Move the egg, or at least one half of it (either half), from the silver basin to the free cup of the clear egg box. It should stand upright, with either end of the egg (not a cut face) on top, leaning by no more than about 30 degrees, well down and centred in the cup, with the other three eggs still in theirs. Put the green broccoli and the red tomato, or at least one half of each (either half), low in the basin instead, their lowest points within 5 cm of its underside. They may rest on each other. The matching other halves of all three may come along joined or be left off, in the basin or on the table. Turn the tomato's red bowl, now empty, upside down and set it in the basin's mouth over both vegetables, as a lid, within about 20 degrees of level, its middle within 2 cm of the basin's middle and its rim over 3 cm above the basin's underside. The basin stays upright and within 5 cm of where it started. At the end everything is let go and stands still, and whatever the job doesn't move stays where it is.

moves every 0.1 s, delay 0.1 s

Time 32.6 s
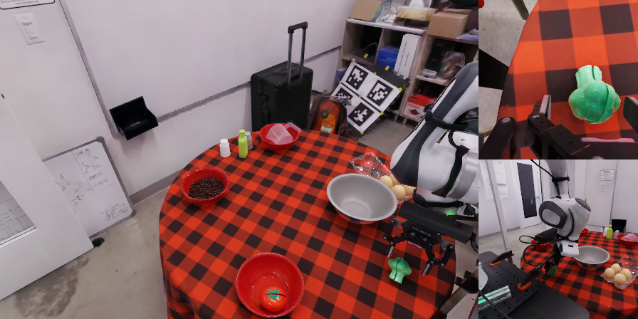C538 R596671350474590465424503565071e621503339

R494507503501501503500
R494505504501501503500
R494504504502501503500
R495503504502501503500
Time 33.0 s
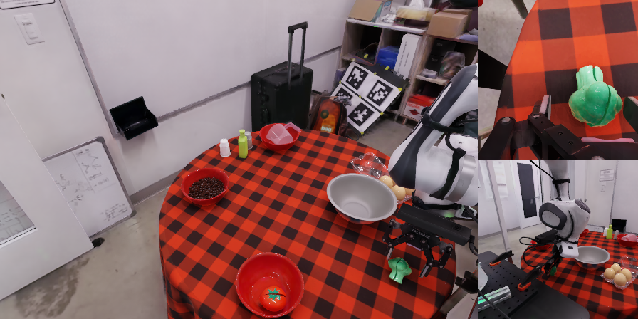C538 R595672350474590465424502565071e621504340

R496503503
R498503502
R499502501
hold
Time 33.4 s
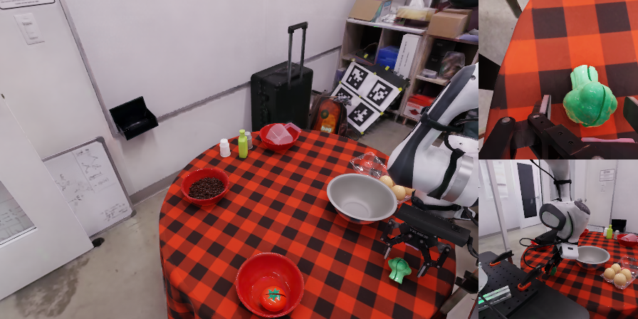C538 R594673351471590467424500565071e622505341

hold
hold
hold
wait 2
R500499499500500499460
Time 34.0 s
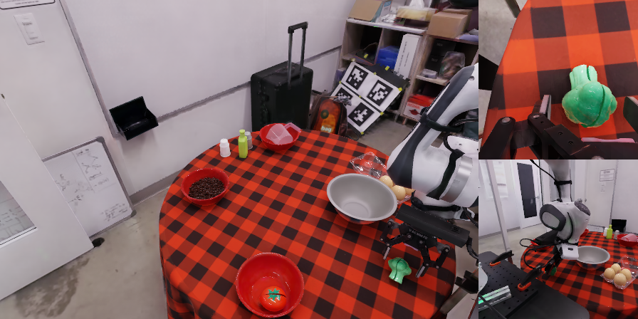C538 R594673351471590467424499565071e622506341

R500500499500500499460
R500500499500500499460
R499500499500500499460
R499501499499500499460
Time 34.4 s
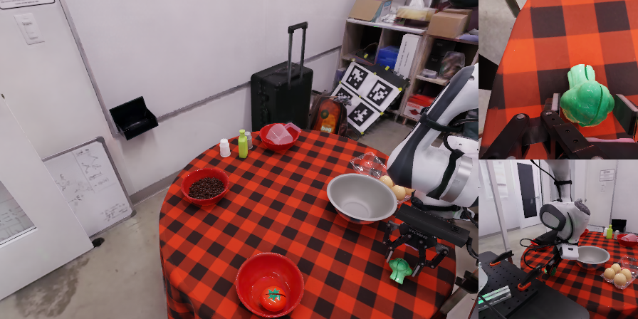C538 R594673351471590467424499565053e622506341

R499501498499500499460
R501491501499500500460
R504480504
R503462513
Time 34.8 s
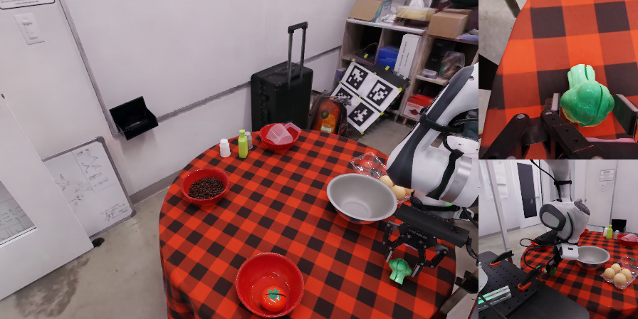C538 R594673352471590467424500565053e622505340

R502444521
R496434534
R491431542
R488442543
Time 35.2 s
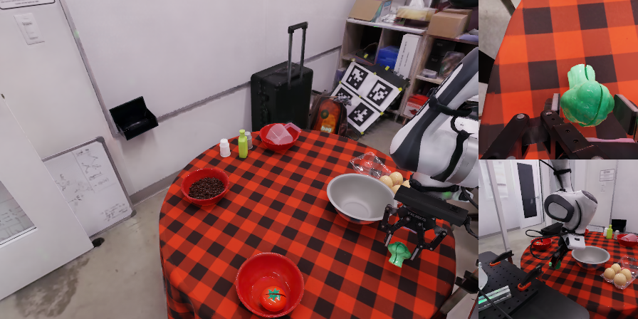C538 R593662359471590467424499565053e622499334

R487455541
R488467538
R489477539
R489483541
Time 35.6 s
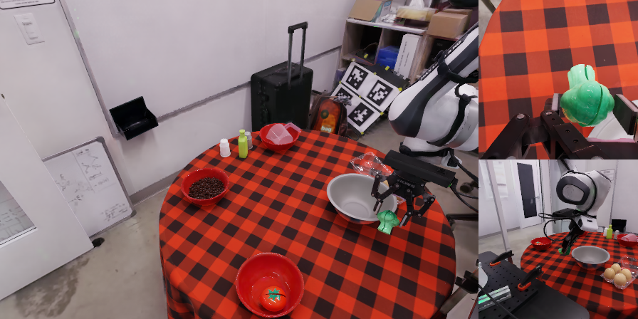C538 R587649373470590469424498565053e624493328

R489487543
R488497545497499498490
R488506546497499498490
R488513546497499498490
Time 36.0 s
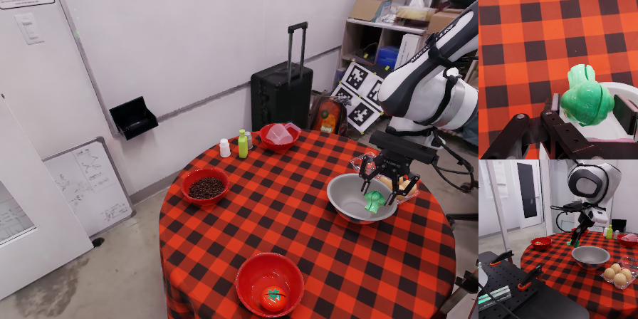C538 R582644385469590469424497565053e623495330

R491526542497499498490
R493536537497499497490
R495542533497499497490
R499534523497499497490
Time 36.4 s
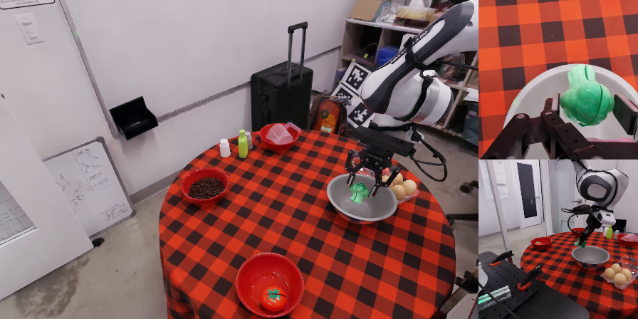C538 R577649396470590469424497565053e619503337

R502533517497499498490
R505530512497500498490
R506528509
R507525508
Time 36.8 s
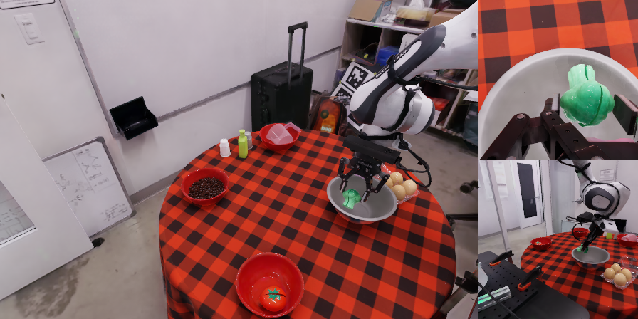C538 R575658399470590468424498565053e617511343

R507521508
R506518508
R506515507
R506514507
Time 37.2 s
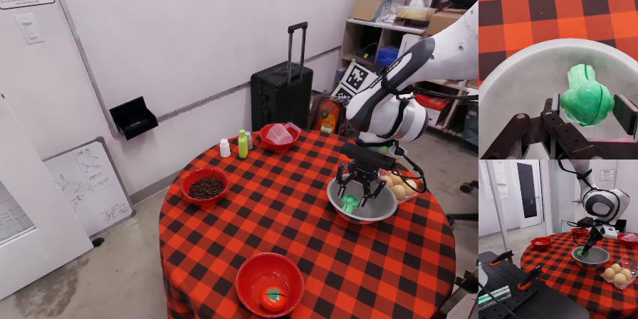C538 R575664400471590466424500565053e615515347

R506513506
R506513506
R506512505
R505509505
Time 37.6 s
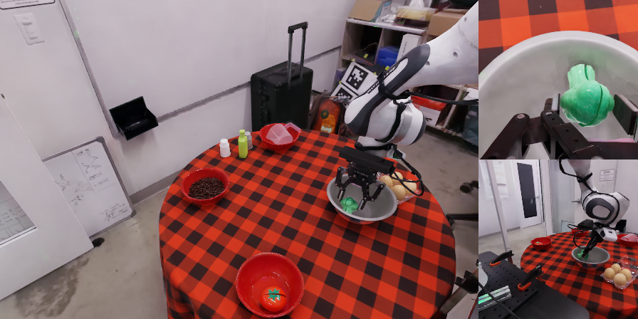C538 R575667400472590466424501565053e615518348

R505506505
R504504505
R504502505
R504502505
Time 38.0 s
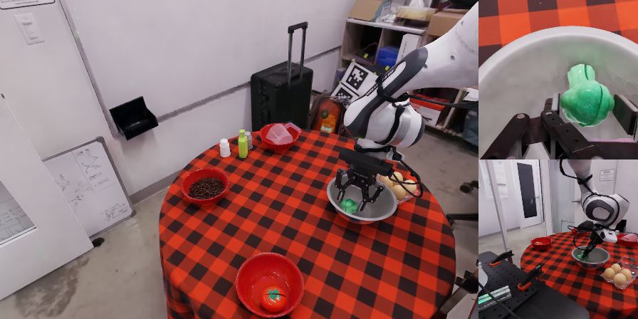C538 R576669400472590466424501565053e614519349

R505502504
R504502503
R503501501
hold
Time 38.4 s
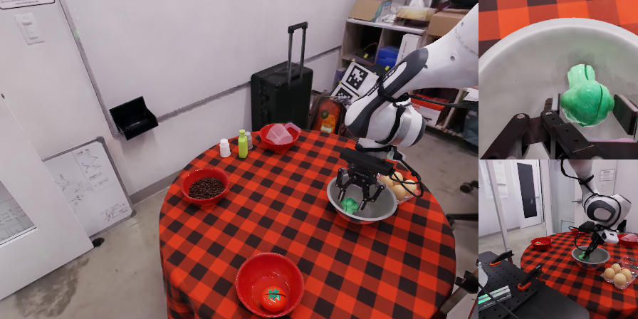C538 R577670402472590467425501566053e615520349

R499499498
R498499498
R498498498
R499499499
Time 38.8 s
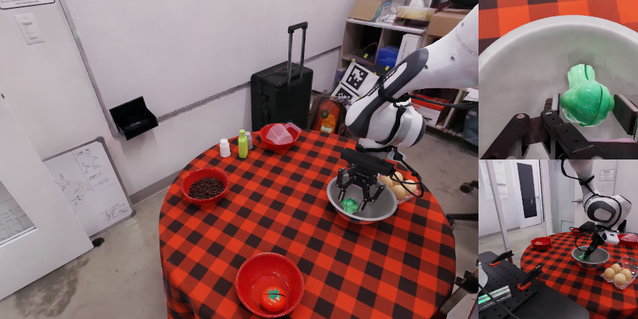C538 R577670402471590467424500565053e615520350

R500499499
hold
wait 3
R501499500500500500514
R501499500500500500512
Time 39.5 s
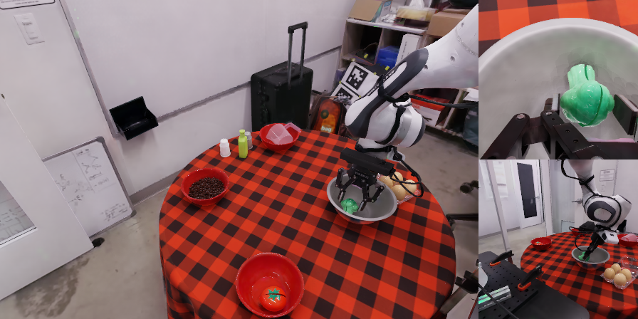C538 R576670401471590466424500565053e615520350

R501498500500500500512
R501498500500500500506
R504488504
R507478507
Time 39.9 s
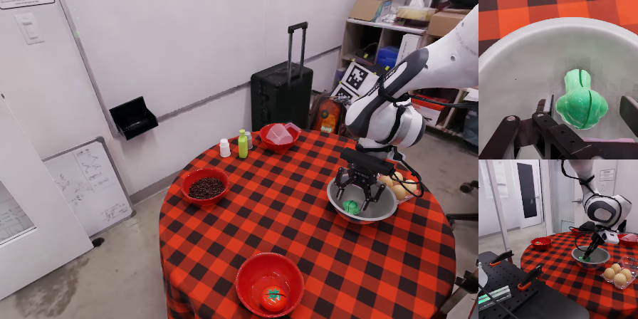C538 R577670402471590466424500565066e615520350

R509466508501498499500
R510458508502497499500
R494454490505491498500
R479454471508486496500
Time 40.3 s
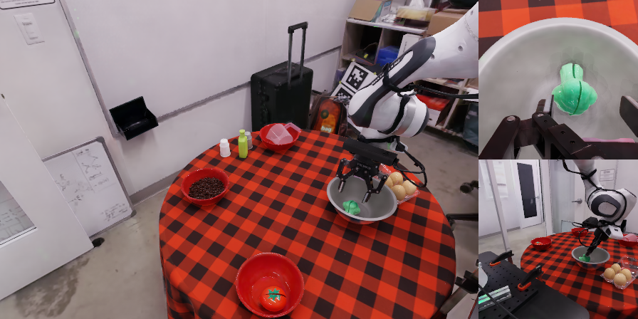C538 R578662405471590467423499564066e616516347

R470463456509484495500
R466471450509485495500
R469479452509487496500
R483487466507492496500
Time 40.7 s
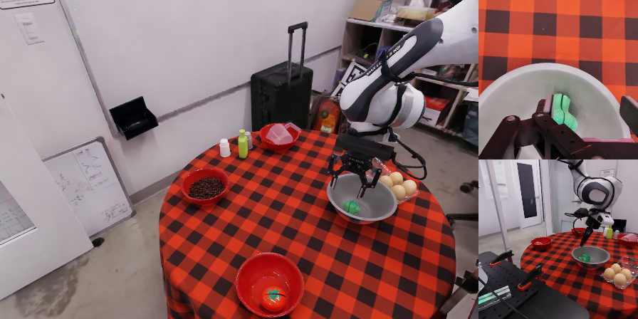C538 R567652396478592468414497551066e613507339

R486490469507493496500
R484491470508494496500
R478490466508493497500
R482491472507495497500
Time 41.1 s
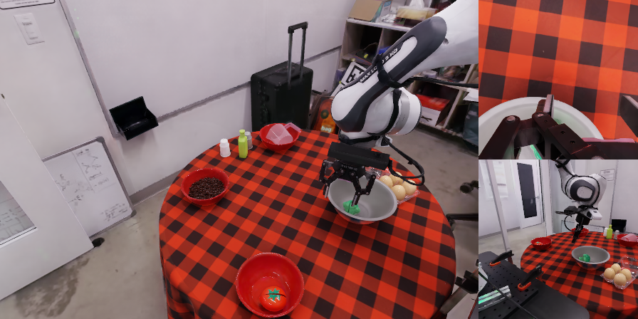C538 R560650387482594471409496542066e610503333

R480491470507494497500
R479492470508494497500
R476492466508493497500
R481493472507495497500
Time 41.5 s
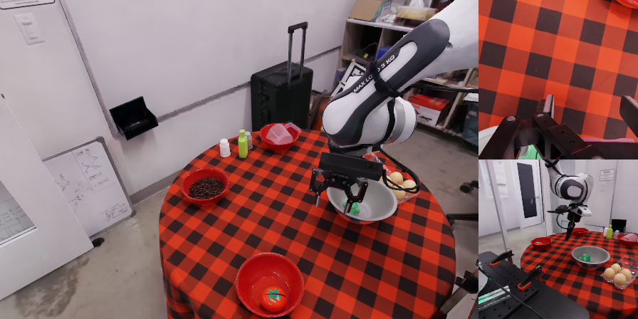C538 R554649380485595474407495535066e607501328

R480493471507495498500
R479493471507494498500
R475494468508493498500
R481494474507495498500
